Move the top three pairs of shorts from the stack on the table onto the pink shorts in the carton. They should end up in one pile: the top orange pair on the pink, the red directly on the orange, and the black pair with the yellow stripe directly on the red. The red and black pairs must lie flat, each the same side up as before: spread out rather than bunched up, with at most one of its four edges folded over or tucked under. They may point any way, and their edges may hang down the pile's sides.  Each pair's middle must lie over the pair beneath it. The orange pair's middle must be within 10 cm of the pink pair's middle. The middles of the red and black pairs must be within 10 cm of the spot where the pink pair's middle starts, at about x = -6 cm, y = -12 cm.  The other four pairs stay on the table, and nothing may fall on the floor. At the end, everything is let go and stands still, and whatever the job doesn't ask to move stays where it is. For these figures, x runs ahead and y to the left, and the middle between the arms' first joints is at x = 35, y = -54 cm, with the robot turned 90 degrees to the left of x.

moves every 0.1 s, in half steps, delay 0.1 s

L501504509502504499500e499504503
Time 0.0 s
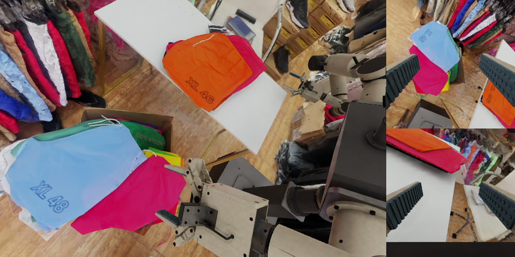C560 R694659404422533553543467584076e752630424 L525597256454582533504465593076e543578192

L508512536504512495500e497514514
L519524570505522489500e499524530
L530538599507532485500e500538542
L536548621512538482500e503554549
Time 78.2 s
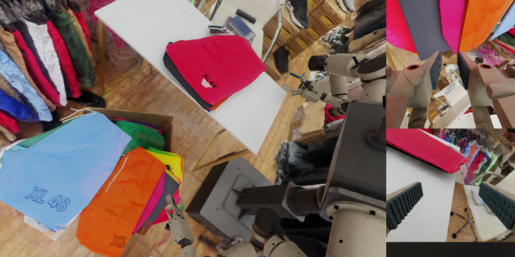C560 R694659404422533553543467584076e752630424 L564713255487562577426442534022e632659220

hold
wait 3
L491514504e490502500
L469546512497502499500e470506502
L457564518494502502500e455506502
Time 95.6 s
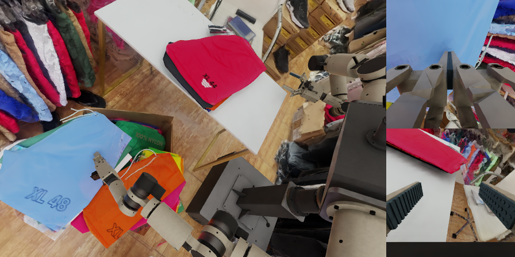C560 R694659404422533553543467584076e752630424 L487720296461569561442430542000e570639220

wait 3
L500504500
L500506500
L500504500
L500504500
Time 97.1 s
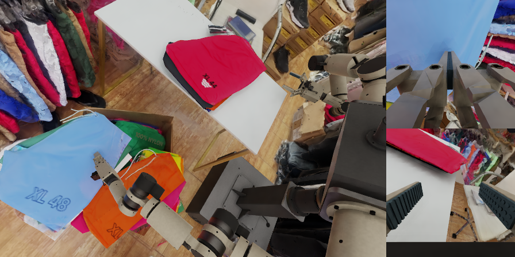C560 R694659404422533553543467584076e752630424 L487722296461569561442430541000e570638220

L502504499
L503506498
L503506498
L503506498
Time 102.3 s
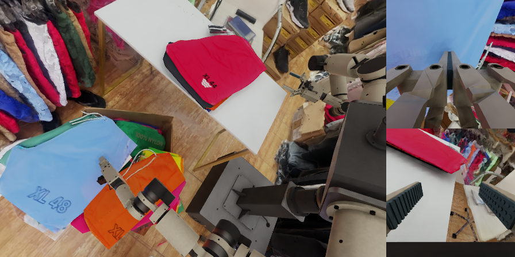C560 R694659404422533553543467584076e752630424 L492722291461571559441431543000e577647213

L508502494
L508502494
L505502494
L505502494
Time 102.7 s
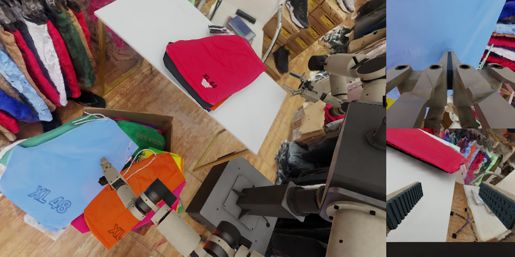C560 R694659404422533553543467584076e752630424 L494722291461571558441432544000e578648212

L504502495
L504504495
L504502495499500498500
L507502495
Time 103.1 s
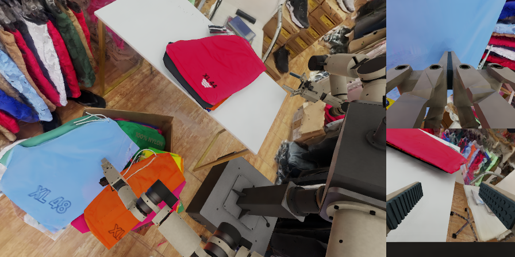C560 R694659404422533553543467584076e752630424 L494722290462571558441432544000e579649211

L507502495
L504502495499500498500
L504502495
L504502495
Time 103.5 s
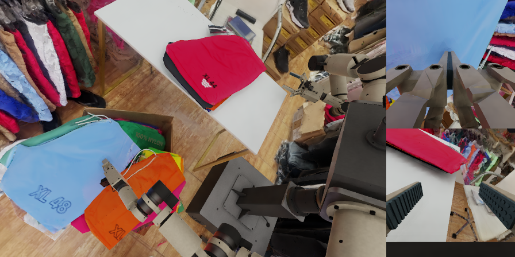C560 R694659404422533553543467584076e752630424 L495722289462572558440433544000e579649210

L504502495497498499500
L504502495
L503502498
hold
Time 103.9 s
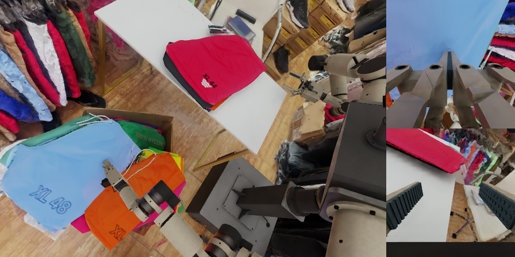C560 R694659404422533553543467584076e752630424 L496722289462573557440434545000e580650209

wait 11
L507502493499500498500
L512502489
L512502489498500497500
L513502491
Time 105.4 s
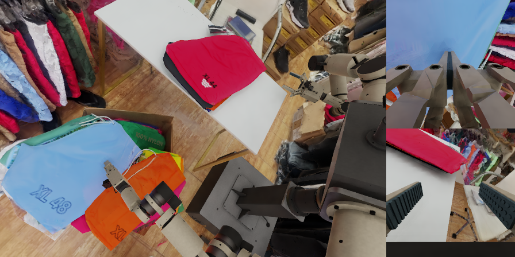C560 R694659404422533553543467584076e752630424 L498722288463573557439434545000e581651208

L510500493
L504494495
L501490497
L499480498
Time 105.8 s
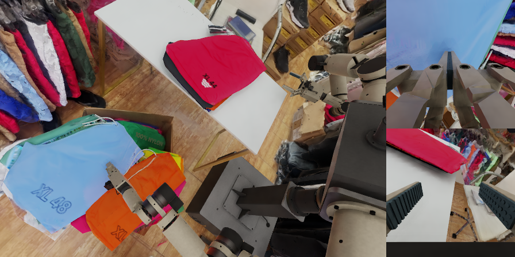C560 R694659404422533553543467584076e752630424 L500722286464574556439436546000e582652207

L499472498
L497476499
L497488499
L500496500
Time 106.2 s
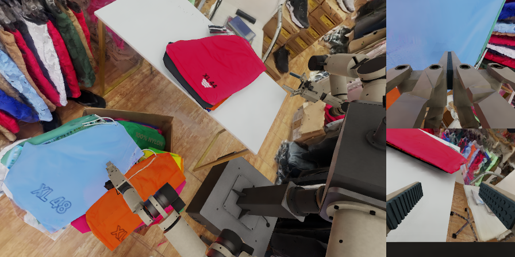C560 R694659404422533553543467584076e752630424 L500718286464574556439436546000e582652206

hold
hold
hold
L502488503500500500523
L505478507500502500523
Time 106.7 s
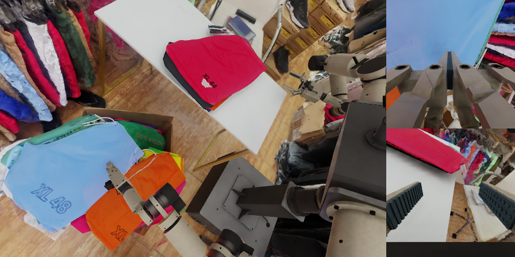C560 R694659404422533553543467584076e752630424 L500717286464574556439436546002e582652206

L507476507500502500519
L507474507
L508474509
L508474509
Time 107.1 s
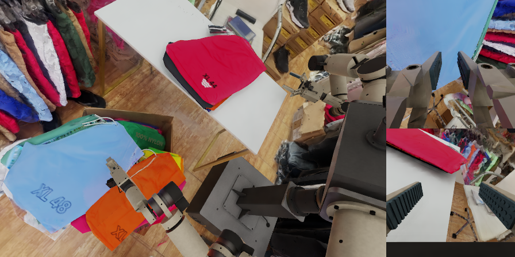C560 R694659404422533553543467584076e752630424 L501712288464575556439436546023e583652205

L510476508
L508476509
L503486505
L500496500
